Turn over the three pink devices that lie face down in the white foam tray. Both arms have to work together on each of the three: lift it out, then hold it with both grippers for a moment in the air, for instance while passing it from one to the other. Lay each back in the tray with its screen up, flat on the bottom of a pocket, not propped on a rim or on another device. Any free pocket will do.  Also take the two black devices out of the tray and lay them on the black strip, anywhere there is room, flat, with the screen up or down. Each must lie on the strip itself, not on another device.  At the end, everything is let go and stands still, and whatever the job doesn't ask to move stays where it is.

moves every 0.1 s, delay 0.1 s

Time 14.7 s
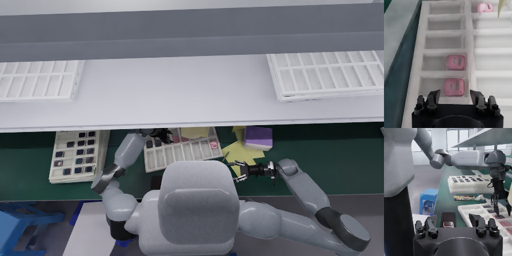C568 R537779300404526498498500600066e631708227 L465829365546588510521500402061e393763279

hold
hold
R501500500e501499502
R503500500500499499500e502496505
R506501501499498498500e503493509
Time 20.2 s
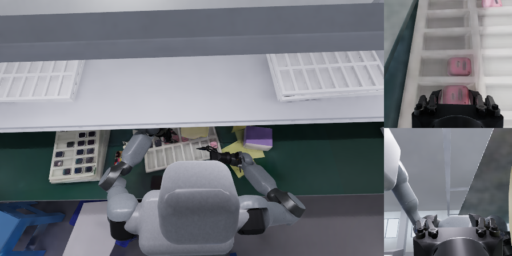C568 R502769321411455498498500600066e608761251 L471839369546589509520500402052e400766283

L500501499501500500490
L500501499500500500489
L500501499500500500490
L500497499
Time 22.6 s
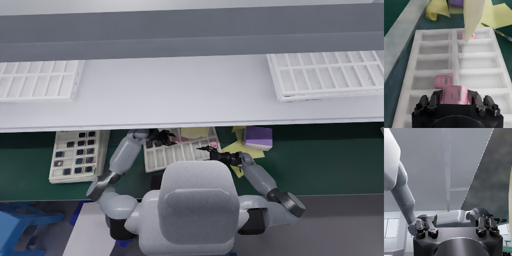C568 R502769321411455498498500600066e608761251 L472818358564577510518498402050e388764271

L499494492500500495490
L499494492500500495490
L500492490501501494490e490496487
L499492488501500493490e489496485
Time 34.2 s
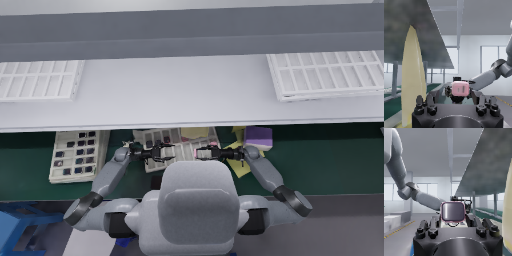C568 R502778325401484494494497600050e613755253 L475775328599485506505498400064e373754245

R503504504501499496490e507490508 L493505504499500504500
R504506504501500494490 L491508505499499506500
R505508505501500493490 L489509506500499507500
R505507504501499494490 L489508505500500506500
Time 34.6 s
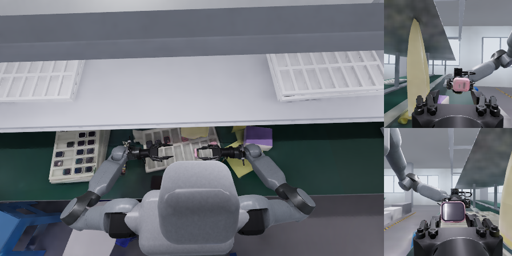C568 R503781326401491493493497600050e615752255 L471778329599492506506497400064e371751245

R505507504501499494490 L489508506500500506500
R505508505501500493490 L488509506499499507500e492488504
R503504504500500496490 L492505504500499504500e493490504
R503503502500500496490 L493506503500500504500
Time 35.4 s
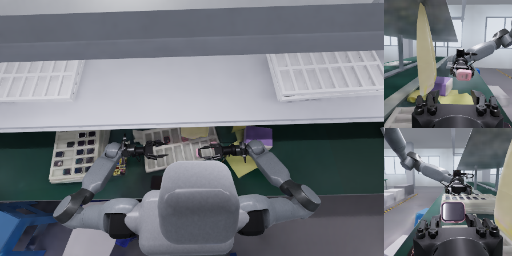C568 R506787328401508492491497600050e619747258 L463784333599508508508496400064e366745248

R504507504501499494490 L489508505500500506500
R503504503501500496490 L494505504500500504500
R504504503501500496490 L493505504499499504500
R504506503501499494490 L490508504499499505500
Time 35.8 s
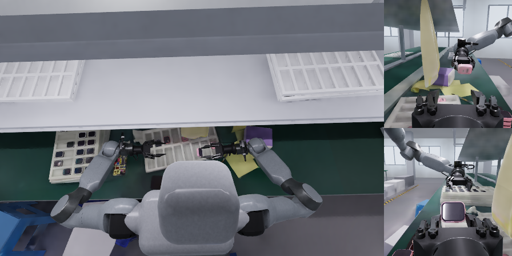C568 R507790329402515491490496599050e620745259 L460787335598516508509497400064e365743248

R505506505501499494490 L489509505500500506500
R504506505501500494490 L489509506499500507500
R505508504501500494490e505490506 L489509506499499507500
R505507504501499494490e505490506 L488509506500499506500
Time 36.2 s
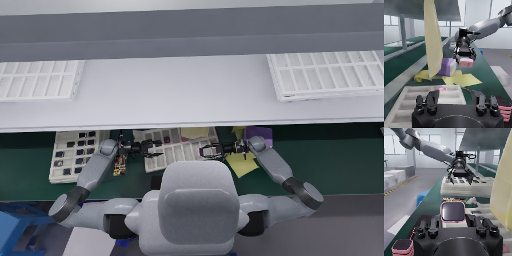C568 R509794331403523490489497599050e620743260 L456791337597524509510496401064e364741249

R504503503501499495490 L493505503500500503500
R503503504501500496490 L493505503500500504500
R504506504501500495490 L491508504499500506500
R504507504501500494490 L489508506499499506500
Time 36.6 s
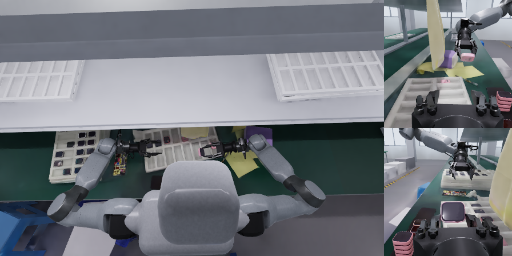C568 R510796331405530490488497599050e621741262 L452794338595531509511496401064e363740250

R504506504501499493490 L488509506500499506500
R504507504501499493490 L488510506500499507500
R505506505502499494490 L488509506499499507500
R503503503501500497490 L493504503499500504500
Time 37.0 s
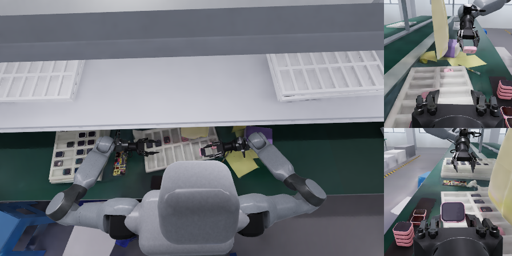C568 R512800333409539489487497599050e622740263 L448798340591540510512496401064e363739251

R503503504501500496490 L493505503500500504500
R504506504501500494490 L490508504500500505500
R504506505501499494490 L488509506499499506500
R504506504501499494490 L488509506499499506500
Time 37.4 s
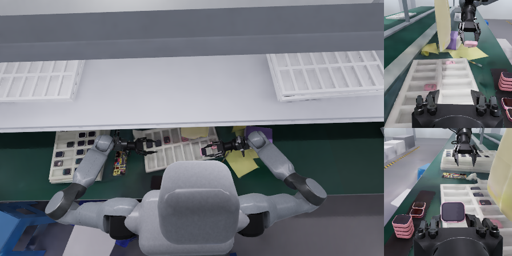C568 R513803334411545489486496599050e622739264 L444800342588546509513496401064e362738252

R504506505501500494490 L489508506500499506500
R504506504501500494490 L489509506500499507500
R503503503501499496490 L493505503499500504500
R502503504501499496490 L493504503499500504500
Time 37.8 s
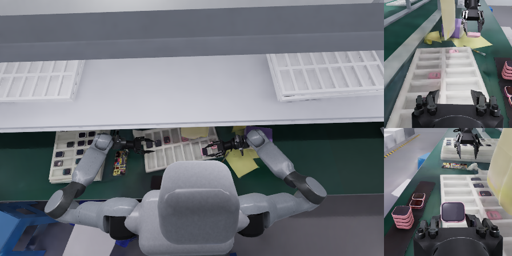C568 R515806335416552489485497599050e622739265 L440804344584553510514497401064e362737253

R503506504501500495490 L490508505500499505500
R503506504501499494490 L489508506500499506500
R504507504501499494490 L488509505499499507500
R503506505501499494490 L489508506499500506500
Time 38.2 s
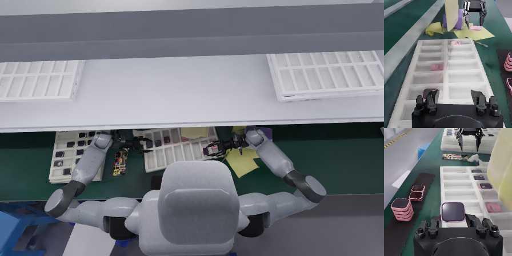C568 R517809336420559489484497599050e622739267 L436807345580560510515497401064e362737255

R503507504501499494490 L489509505499500506500
R501502503501499497490 L494505504500499504500
R501502503501500497490 L494505503500500504500
R503506503501500495490 L490508504500500505500
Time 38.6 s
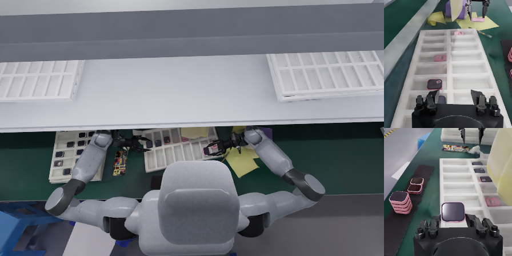C568 R518811337424565489484497599050e621739269 L432810347575566510516497401064e362737256

R503506504501499494490 L489508506499499506500
R503506504501499494490 L489509505499499506500
R502506505501499494490 L490508505500500506500
R502506504501499494490 L490509505499500506500
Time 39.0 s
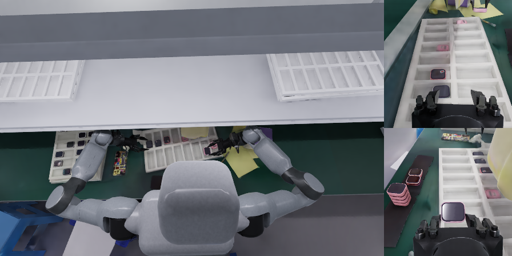C568 R520815339431571489483498598050e620739270 L428813349569572510516498401064e362737258

R500502503501499497490 L495504504499500503500
R500503503501499496490 L494505504500499504500
R501507504501500494490 L491509504500499506500
R499507504501499494490 L491509505499500506500
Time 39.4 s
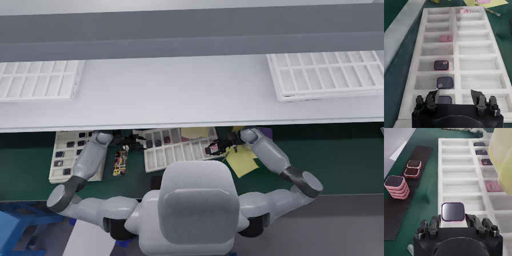C568 R521818340436576490482498598050e619740272 L424816351563577510517498402064e363737260

R499507504501499494490 L491508506499499506500
R499505504501499495490 L491507506500499505500
R499504503501499496490 L493507504500500505500
R499503503500499496490 L495506503500500504500
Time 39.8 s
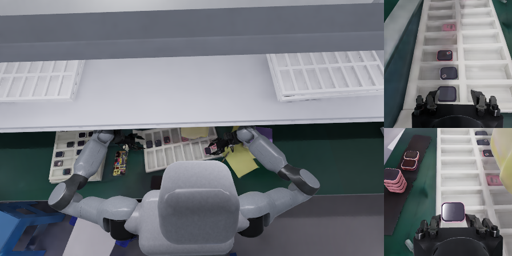C568 R521821341443581490481499598050e618741275 L420820353556582509518499402064e363737262

R499504503500499496490 L498506503500500503500
R498504505501500496490 L498507504499499504500
R499505504501500496490 L499507504499499504500
R498504503501499497490 L500506504500500504500
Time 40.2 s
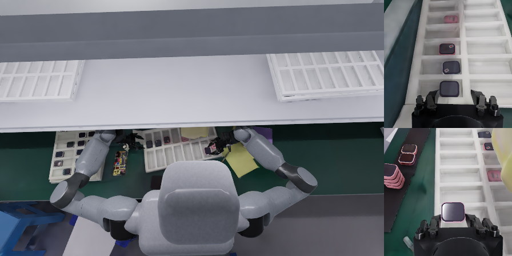C568 R521823342448585490481500598050e616742277 L419822354552585509519499402064e364738263

R498503503501499497490e499496508 L500506503500500504500
R499503503501500497490e499496509 L500505503
R500502503501500497490 L500504502500500502500
R500503503501499497490 L499504502500500503500
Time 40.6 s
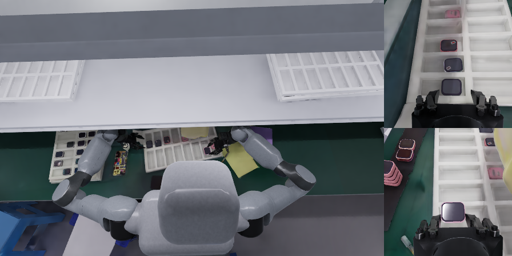C568 R521825342452587491480500598050e616741279 L419825355548588509519499402064e365739265

R498502503500499498490 L500504503500500503500
R498502503500500498490 L501504503500500503500
R500502503 L501503501e500497504
R500502502501500498490 L501502501499499501500e499496504
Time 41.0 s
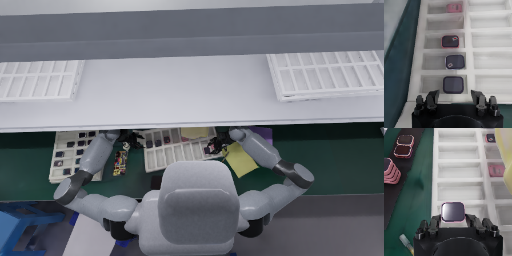C568 R521827343454588490480500598050e614742281 L419826356544589509519500402064e366740267

R500502503 L500503501499499502500
R499501503501499498490 L502503502
R499502503e499496508 L503504502500500502500
R499502502500500498490 L502504502
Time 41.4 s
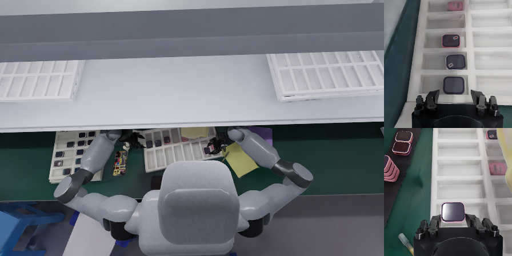C568 R521828343457590491479500598050e614742282 L419828357542591508520500402064e366739268

R501502503500500497490 L503503502500500502500
R501500503 L501502501
R500499502
R501500502
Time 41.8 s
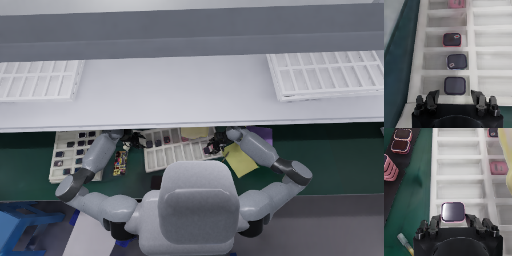C568 R520829344459591491479501598050e613741284 L420829357540591508520500402064e367740269

hold
hold
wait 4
R500503500 L501503502
R500506499 L502506503
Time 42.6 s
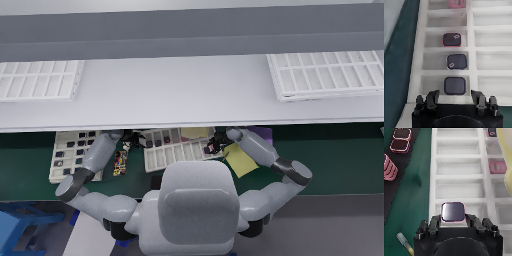C568 R521829344459591491479500598050e613741284 L420829357540591508520500402064e367740269

R500510499 L505510503
R500512498 L507512502
R499513498 L509512502
R499510498 L507510501
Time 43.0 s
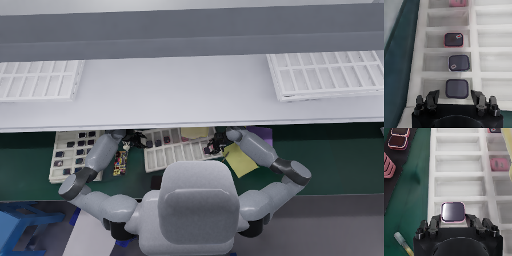C568 R521832344459591491479500598050e613742284 L422832359539591508520500402064e369742271

R499510498 L504511501
R500511499 L502514501
R500511498 L502514500
R499508498 L501510499
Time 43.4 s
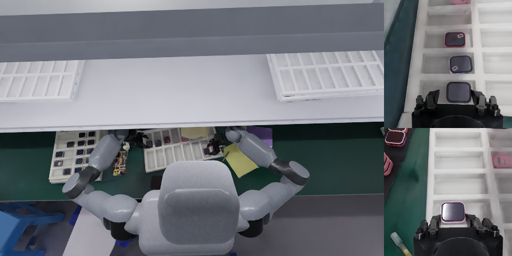C568 R521836344459591491479500598050e612744284 L424837360540591509520500402064e371745272

R499506498 L500508500
R499504499500500500514 L500505500500500500474
R500503499500500500509 L500502499500500500474
R500501499500500500506 L500501499500500500483
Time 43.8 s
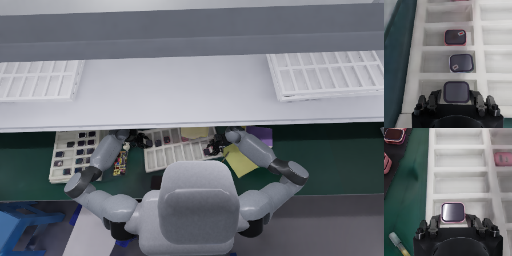C568 R521837344459591491479500598055e611744284 L424839360539591508520500402053e372746273

L500501499500500500489
R500501498 L500501499500500500489
R500501498 L500501499499500500489
R501497499 L500496499
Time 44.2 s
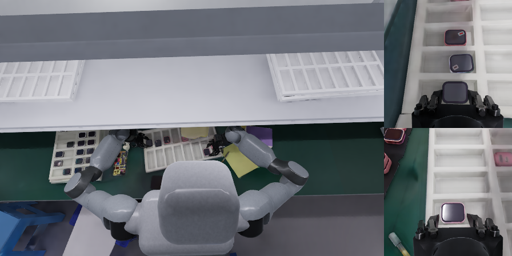C568 R521838344459591491479500598058e611744284 L424839360539591509520500402050e372746273

R502492500 L500492499
R503487501 L500487500
R503483502 L500484501
R503482503 L501483502
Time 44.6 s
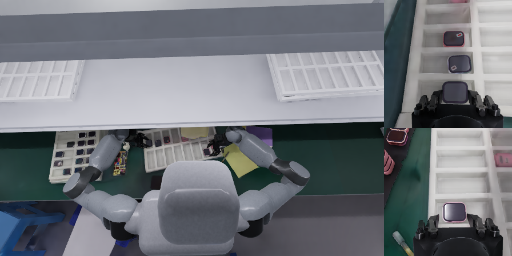C568 R522835343460591491479501598058e612743284 L424836359539592507520499402050e371745273

R503483503 L501483502
R502489502 L501488502
R504491504 L502489500
R507490506 L503487496
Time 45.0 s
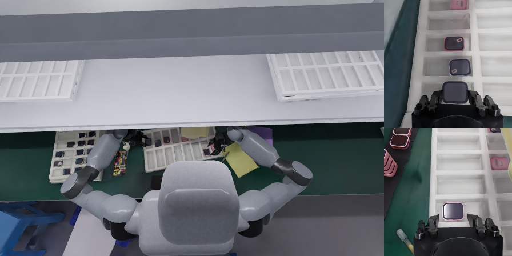C568 R523830344460591491479501598058e614741283 L424831359539592508520500402050e370743272

R508487509500500502500 L503485495501501499490
R509488509 L503486495
R511495510 L505491491
R511499511e503492504 L507495488500501500490
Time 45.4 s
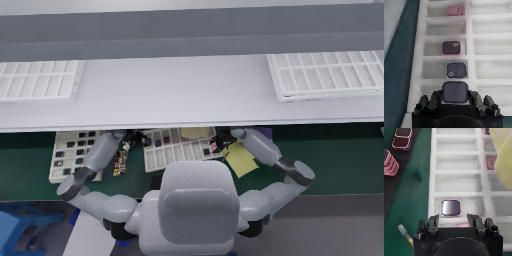C568 R526827346458590490479501598058e615739284 L425826357540591508520500402050e368740270

R511501511500501501500e502492504 L507498486
R512501512500501501500 L507497487500502500490
R512502512500500502500 L507497487
R511501511 L507497487
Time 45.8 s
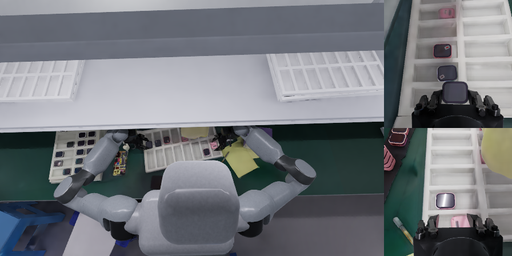C568 R530827350457590490479500598058e615737285 L427825352539592507518500402050e366739267

R508500509 L506498490
R503499506 L506499490500501499490
R502499505 L506499489
R502500505 L506499486500502500490
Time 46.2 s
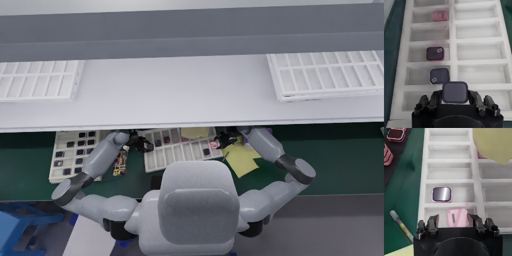C568 R533828353456589490479500598058e615737285 L430825348540592507517500401050e365738265

R503500505500500501500 L507499487
R502500505e501493505 L507500487e499502492
R503499505499501501500e501493505 L507500486499501499490e499502492
R505499506 L507499486500502499490
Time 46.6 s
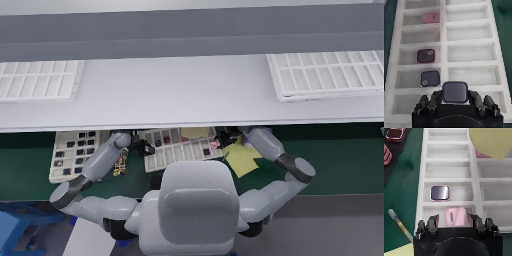C568 R533829354455589490479501598058e615737286 L432825342540592506515500401050e364738262

R505500505 L506499487
R502500502 L507499487
L507499487500501500490
L507500486
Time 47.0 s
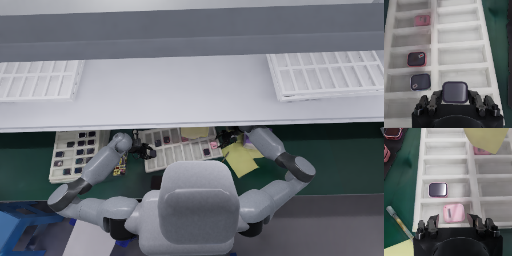C568 R535829356455589490479501598058e615736287 L435825337540591506514500401050e363737259

L507500486499502500490
L507500485
Re502494502 L506500486
Re502493503 L506500486500501500490
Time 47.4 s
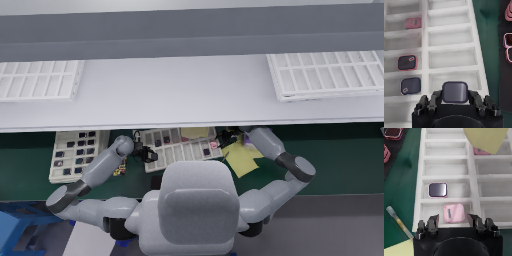C568 R534829356455589489479501598058e615736287 L437826332540592505512500401050e362736257

R502499502 L507500486
L507500486500501499490
L507500485
L506500486500502500490
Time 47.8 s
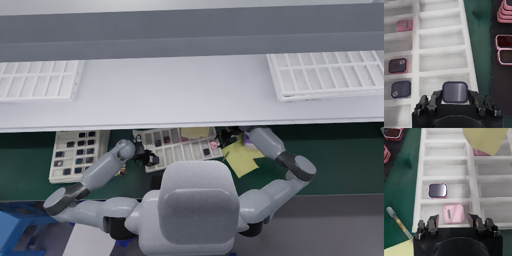C568 R535829356455589490479501598058e615734288 L440826326540591504511500401050e361734254

L507499486
L507500486
L507500486500501500490
L507500485499502500490
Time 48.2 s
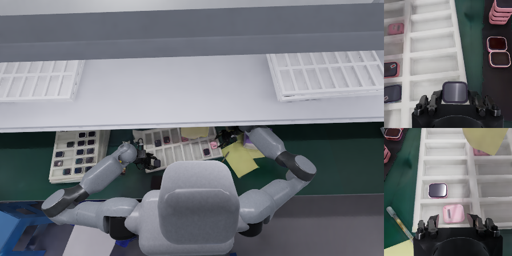C568 R535829356455589489479501598058e615734288 L442826321540592504509501400050e360733253

L506500486
L505500487
L506500486500501500490
L507500485
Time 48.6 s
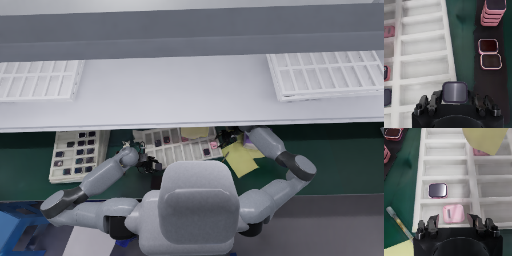C568 R535829356455589490479501598058e615734288 L445826316540592503507500400050e360732251

Re502495502 L507501485500502499490
Re502494502 L506501485
L506500486e500502493
L506500485499501500490e501502494
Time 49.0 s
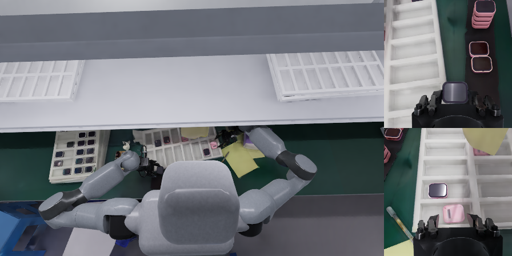C568 R535829356455589490479501598058e615733289 L447827310540591503506500400050e359731249

L507500487
L506501488500502500490
L504503488
L503503489
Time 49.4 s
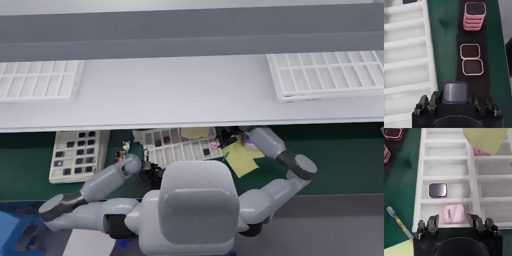C568 R535829356455589489479501598058e615733289 L450827306540591502504500400050e359732248

L502503489
L502503490
L502502491500501500490
L502502492
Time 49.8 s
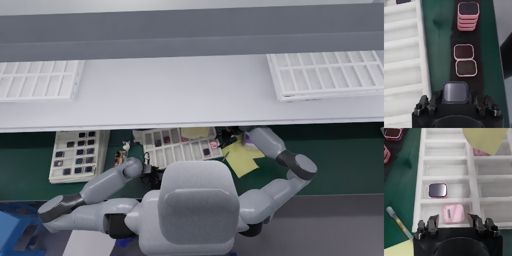C568 R535829356455589490479501598058e615733289 L451828301540591501503500400050e359731246

L502502493
L502502494
L502501495500501500490
L501501495
